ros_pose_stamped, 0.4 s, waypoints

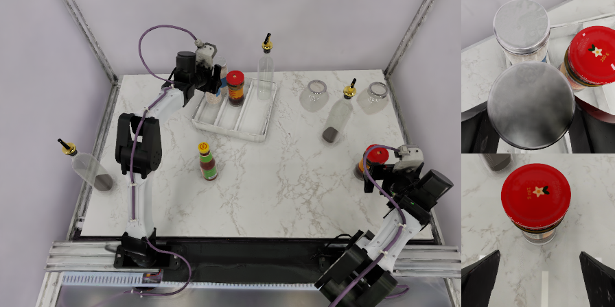R 230 -400 111, 89 4 -46, 4 -100 0, 84. L 602 129 134, 78 -41 -47, -46 -89 0, 60. Camera -174 0 949, 49 6 -87, 2 -100 -5
right_pose: {position: {x: 0.2298, y: -0.3998, z: 0.1105}, orientation: {x: -0.855, y: -0.017, z: -0.518, w: 0.013}}
right_gripper: {position: 0.0842}
left_pose: {position: {x: 0.6022, y: 0.1287, z: 0.1339}, orientation: {x: 0.833, y: -0.203, z: 0.500, w: 0.122}}
left_gripper: {position: 0.0597}

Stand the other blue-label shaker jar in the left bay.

right_pose: {position: {x: 0.2298, y: -0.3999, z: 0.1104}, orientation: {x: -0.855, y: -0.017, z: -0.518, w: 0.013}}
right_gripper: {position: 0.0845}
left_pose: {position: {x: 0.6015, y: 0.1303, z: 0.1005}, orientation: {x: 0.834, y: -0.204, z: 0.498, w: 0.121}}
left_gripper: {position: 0.0190}
